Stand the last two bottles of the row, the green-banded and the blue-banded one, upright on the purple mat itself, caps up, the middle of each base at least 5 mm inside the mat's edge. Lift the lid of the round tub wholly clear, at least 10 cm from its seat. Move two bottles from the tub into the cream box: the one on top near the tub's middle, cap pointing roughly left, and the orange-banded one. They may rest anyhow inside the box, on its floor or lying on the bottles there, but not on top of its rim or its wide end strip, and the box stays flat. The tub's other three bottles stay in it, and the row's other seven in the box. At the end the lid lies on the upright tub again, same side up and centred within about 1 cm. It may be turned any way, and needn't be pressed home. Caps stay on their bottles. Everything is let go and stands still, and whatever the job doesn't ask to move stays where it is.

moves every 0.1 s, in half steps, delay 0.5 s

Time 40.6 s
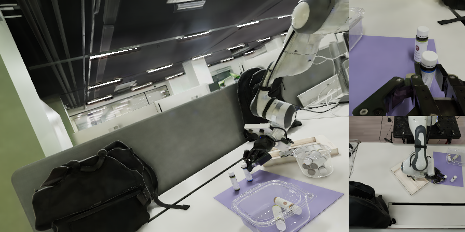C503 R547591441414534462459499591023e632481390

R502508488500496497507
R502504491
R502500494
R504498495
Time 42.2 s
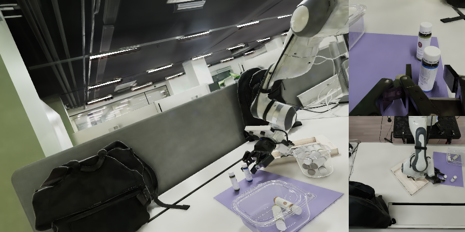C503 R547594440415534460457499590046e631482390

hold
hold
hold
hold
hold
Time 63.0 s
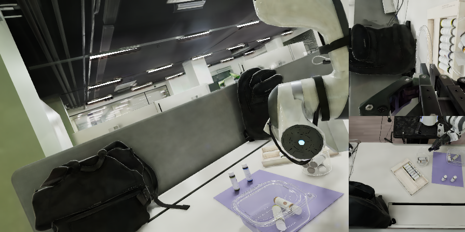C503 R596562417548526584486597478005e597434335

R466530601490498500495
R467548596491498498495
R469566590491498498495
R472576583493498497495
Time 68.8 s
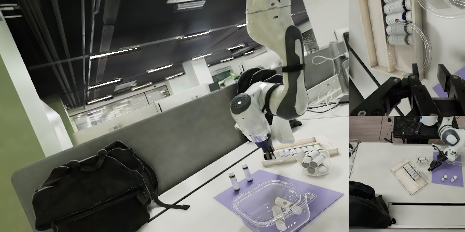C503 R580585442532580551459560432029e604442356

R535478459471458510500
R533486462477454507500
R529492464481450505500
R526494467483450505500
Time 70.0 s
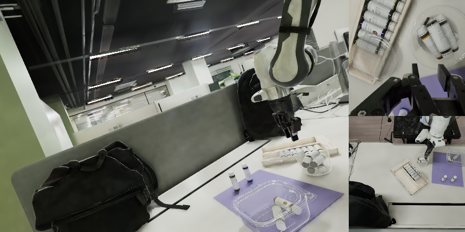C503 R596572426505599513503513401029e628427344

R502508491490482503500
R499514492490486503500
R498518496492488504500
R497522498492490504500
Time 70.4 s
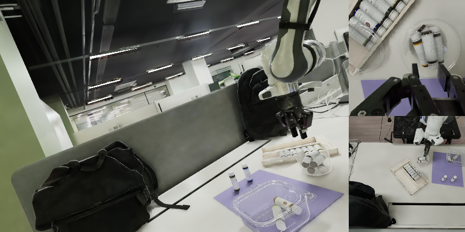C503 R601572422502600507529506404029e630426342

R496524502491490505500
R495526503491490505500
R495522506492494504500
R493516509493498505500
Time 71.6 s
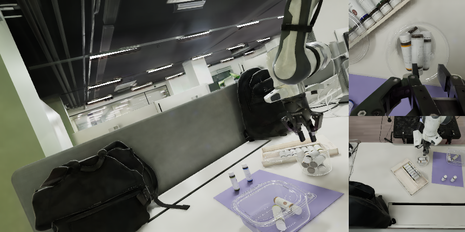C503 R604576418502600501547500412029e632427344

hold
hold
R500496497
R501496498
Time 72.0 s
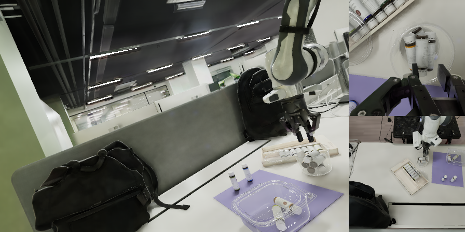C503 R603577420501600500547500412029e632428346

R501496498
R501496498
R501496498
R501496498
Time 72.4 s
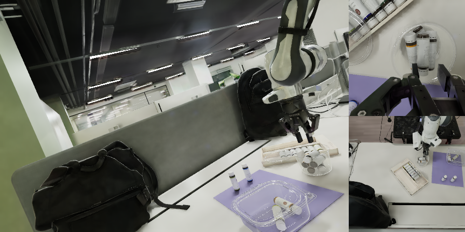C503 R602577420500600499546499411029e632428347

R501496498
R507516498500494503500
R511536499499490504500
R511554499499492504500
R506566499501496506500
R500566503
R498556506
R497548507
R497540510506496499500
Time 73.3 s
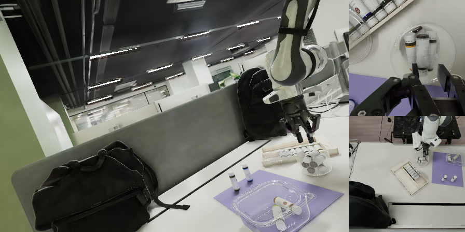C503 R603578420500600499549499413029e633428347

R496536512506496499500
R494536513
R493536512
R493538512
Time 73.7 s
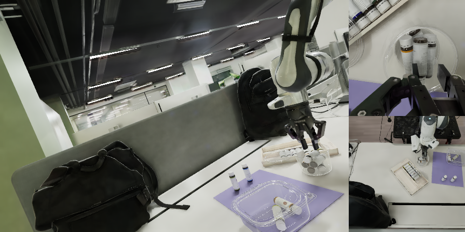C503 R604585419498600497549498413029e634431352

R493534512
R493528512
R495524509
R495522509
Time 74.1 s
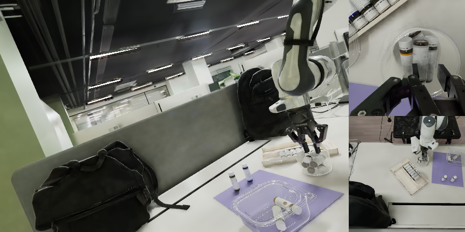C503 R604588419498600497551498414029e634433355

R497522507
R495518506503504500471
R495514503503502500471
R498506503501502498474
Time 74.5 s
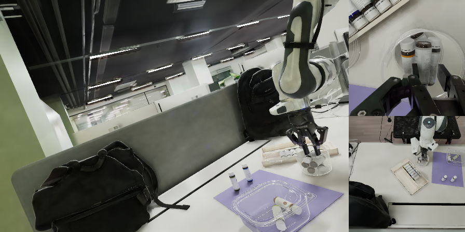C503 R604590419498600497552499414029e634434357

R500504500500502500478
R500504500500500500478
R500504500500500500478
hold
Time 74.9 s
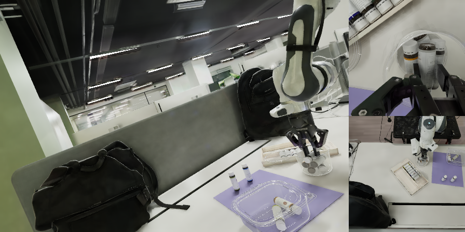C503 R604592420498600499551500414024e633435359

hold
hold
hold
hold
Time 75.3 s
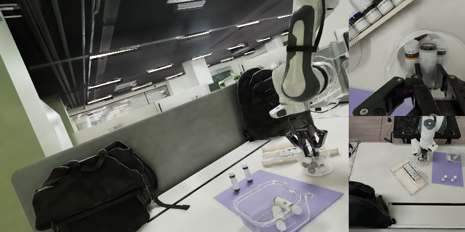C503 R604592420499600499551500414022e633435359

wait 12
R500480500
R500456500
R500426500
R503394500
R509360505498504499490
R515336507497506498490
R518368529498518496490
R515410548498530496490
R510454539496528499490
R507484549494534501490
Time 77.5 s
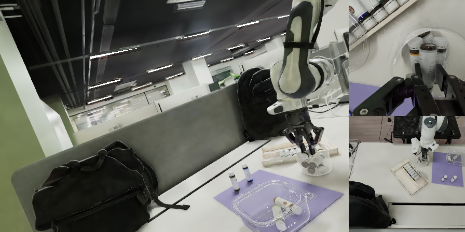C503 R602587422497600500549502413022e633433356

R504500562494540501490
R502502555493534499490
R500502564493536499490
R500502574493540499490
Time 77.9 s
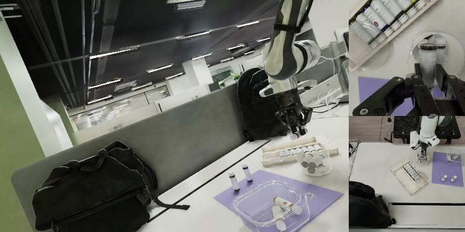C503 R604571429499600502540503408022e633428346

R500496561494532498490
R499496568494534498490
R499496576494538498490
R497492562494532498490
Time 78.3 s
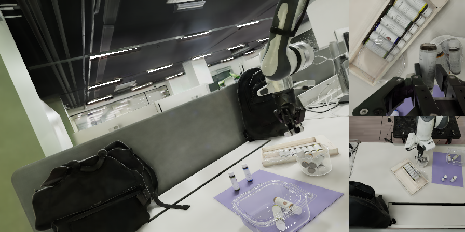C503 R605571438498600502522503402022e634431351

R498494570495536496490
R499494576495540496490
R498492563494532498490
R496496569494534498490
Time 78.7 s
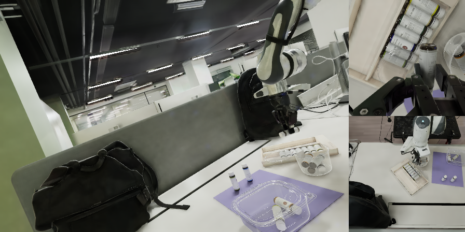C503 R606573449498600502502502400022e634436359

R497500574496538499490
R496498566496532499490
R494520559494524501490
R493540551494518501490
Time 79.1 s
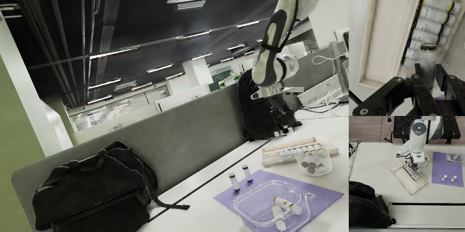C503 R606575460499600502483502402022e633441366

R493558548494516501490
R491542534494512501490
R489542530496506502490
R489536527
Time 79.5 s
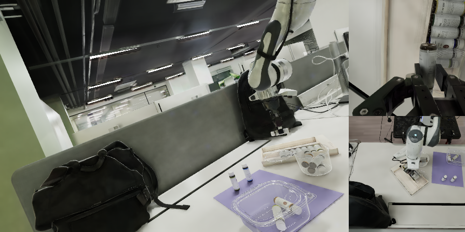C503 R607578470501600503466503406022e631448372

R490532525
R491526524
R491520521
R491512521
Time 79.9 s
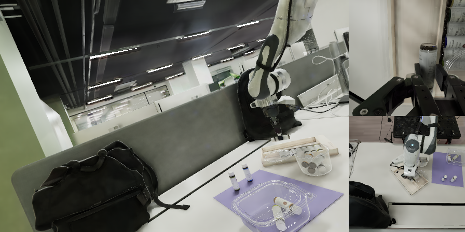C503 R608588476502600501459502409022e630457379

R491500518
R490496515
R491492511
R491494508
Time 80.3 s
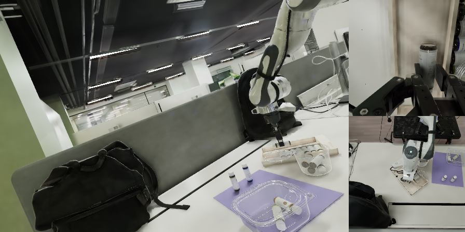C503 R608596478502600500458501409022e629464383

R491496508
R491496508
R491494508
R491494508
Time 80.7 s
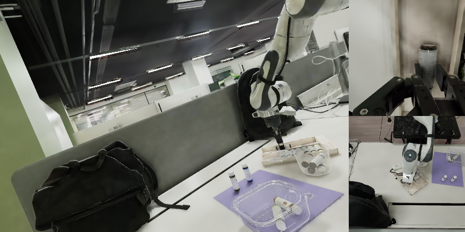C503 R607600479502600500458501409022e629467385

R492494507500500503514
R492494507500500503511
R492494507500500503511
R493492505
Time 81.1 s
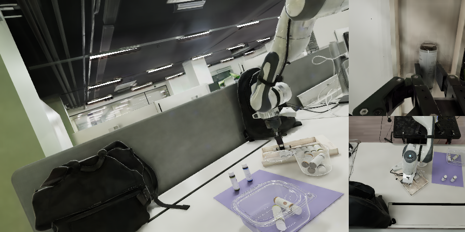C503 R607602479502600500458501409022e628468385

R494490501
R496488499
R497490495
R498492493
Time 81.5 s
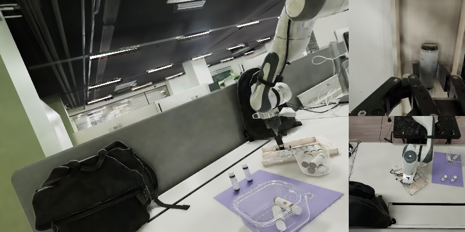C503 R607602480502600500458501409031e628469385

R498492493
R498492493
R501492493
R502494494
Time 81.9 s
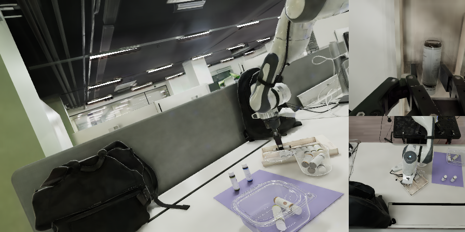C503 R607602481501600501458502409033e628470385

R503494493
R503496493
R505498491
R503500493
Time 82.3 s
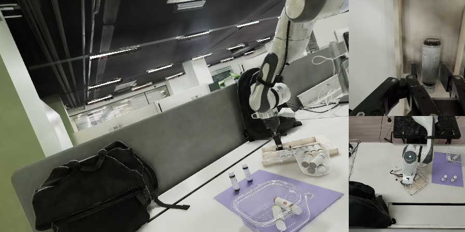C503 R606602481501600501458501409033e628469385

R503500493
R501500496
hold
hold
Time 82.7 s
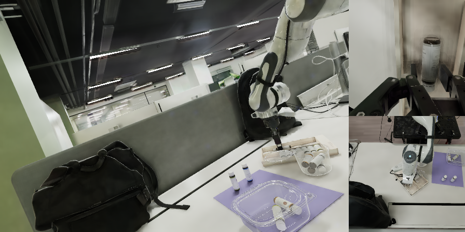C503 R606601481500600501458501409033e628469385

R498456499
R500412500
R501374496500498500500
R502352488500496500500
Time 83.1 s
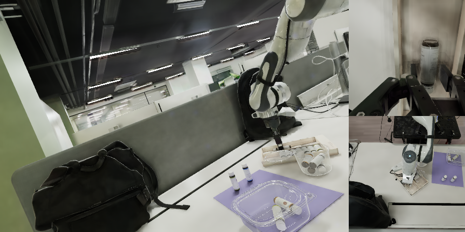C503 R607601481501600500458500409033e628469385

R501374460503482500495
R501406434507468501495
R503450413508458499500
R502478407510454500500
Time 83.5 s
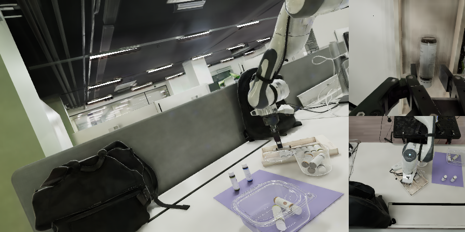C503 R606595481500600500458500409033e629465383

R504492408514450501500
R505494414517450501500
R506490415518448499500
R506484418518448499500
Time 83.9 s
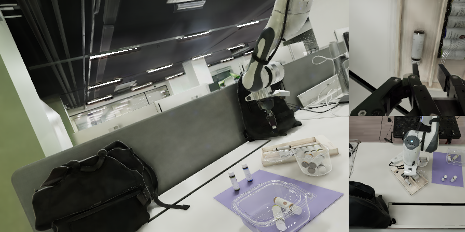C503 R605576477500600501468501405028e630452375

R507480421518448499500
R504478424520448498500
R504480421521448499500
R502482420520448501500
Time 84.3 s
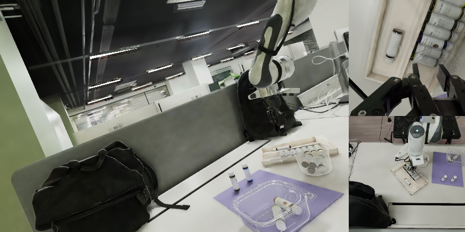C503 R605575462497600504492503400028e632442367

R501488416518450499500
R501492422517456501500
R498494435516464502500
R497494449516472502500
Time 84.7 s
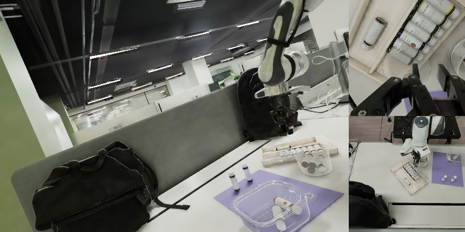C503 R605574449494600508518509402028e634435358

R496494463514478501500
R496492476513482503500
R493492487513486503500
R494490495513490503500
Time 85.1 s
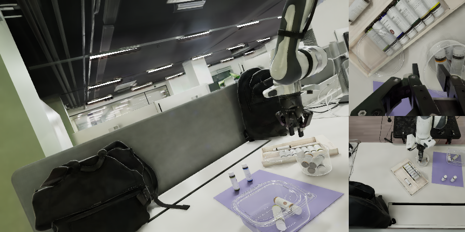C503 R605575434492599511543513410028e636430350

R493488502512492502500
R492488507510492503500
R490486510510494503500
R491488511510494503500
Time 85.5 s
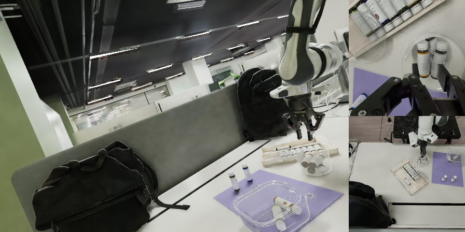C503 R605577424490599512553516417028e636428346

R490488513512494502500
R491486518512496502500
R490484522510498503500
R490482528510500503500
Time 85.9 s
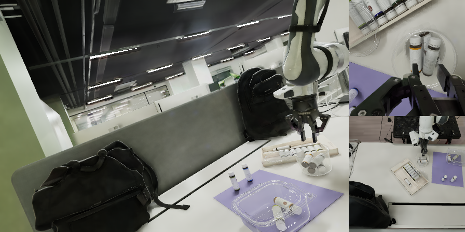C503 R606578420489599512557516420028e636427344

R489482530510500503500
R491482531510500503500
R489484530510500503500
R490486525509502502500
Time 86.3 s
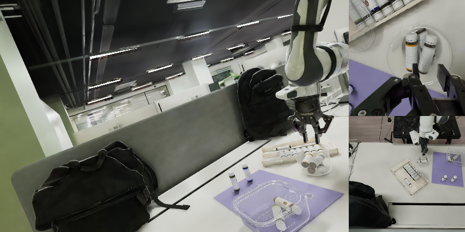C503 R606578418489599512560517421028e636426344

R493490518
R496494512
R495498506
R495500503
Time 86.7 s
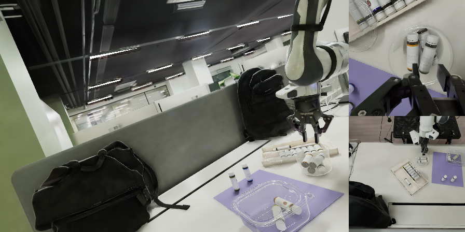C503 R605577418488598514560519422028e636426343

R495500503
R496502502
hold
hold
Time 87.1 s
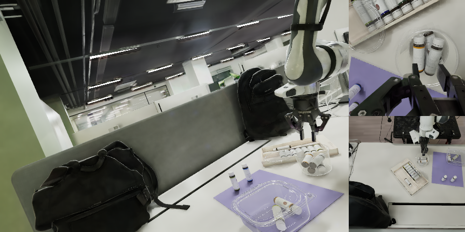C503 R605576421488598517560521423028e636426343

hold
hold
hold
hold
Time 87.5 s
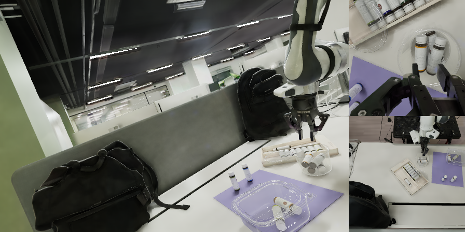C503 R604576421487598518560522423028e636426343

hold
R502522507500494503500
R504542514503492505500
R501566518503492505500
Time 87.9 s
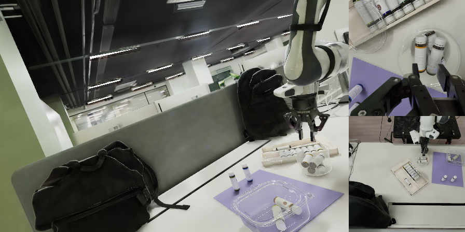C503 R605576421488598518559522422028e636427344

R495580519502492504500
R488580518500494503500
R485562516
R486546514
R489534514
R493528512
R494528511
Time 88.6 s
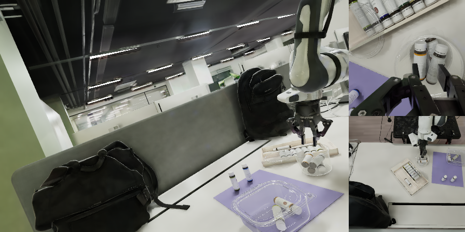C503 R606583423486597518560523423028e637430351

R494526508
R494526508
R492524507
R493524505
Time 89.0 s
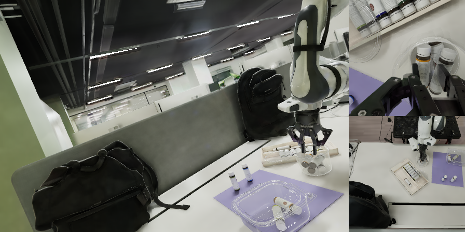C503 R604590424486597518561523424028e636435359

R495524503
R496524502
R497520500
R497518500
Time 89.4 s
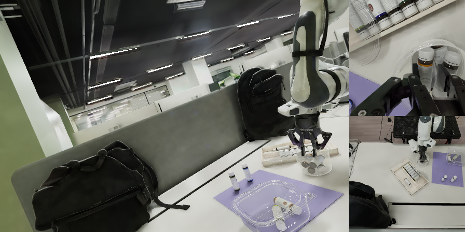C503 R604593425486597518561523424028e635437362

R497518500500498503472
R498518499500498503472
R498518499500498503475
R498516499500498503479
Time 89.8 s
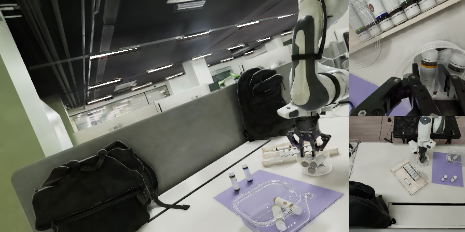C503 R603595426486597519561523424028e634439363

R498516499499500502479
R500516497499500502479
R498516496
R500516497
